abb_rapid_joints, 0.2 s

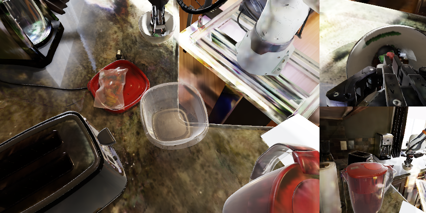R joints -30 -18 -21 -165 -12 150 -7, 231 -269 42, 0 -1 -100, 57 82 -1, 9. Camera 590 139 554, -30 -33 -89, -74 67 0
MoveAbsJ [-30.5,-17.7,-21.4,-164.8,-11.5,150.0,-6.9], vmax, fine, tool0;
g_MoveTo 9.0;

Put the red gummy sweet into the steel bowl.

MoveAbsJ [-28.8,-13.9,-23.2,-164.3,-9.1,153.1,-9.0], vmax, fine, tool0;
g_MoveTo 0.2;
